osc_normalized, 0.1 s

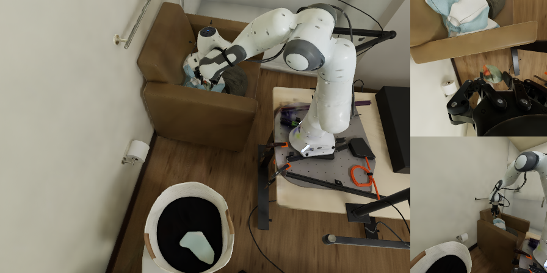R 503 -245 96, -1 -2 -100, -95 30 0, 54. Camera 439 621 1191, 4 -45 -89, -100 -9 0

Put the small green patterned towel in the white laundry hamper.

[0.035, 0.181, 0.019, 0.002, 0.000, 0.074, 0.68]
